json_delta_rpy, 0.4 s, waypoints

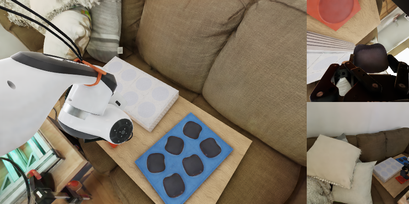R 287 -50 328, -1 84 -54, -76 34 55, 74. Camera 278 -518 880, 30 42 -86, 70 -71 -11

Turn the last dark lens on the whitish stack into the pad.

{"arm": {"position": {"x": -6.0, "y": -8.8, "z": -44.8}, "rotation": {"roll": -3.5, "pitch": -27.0, "yaw": 15.6}, "grip": 0.40}}
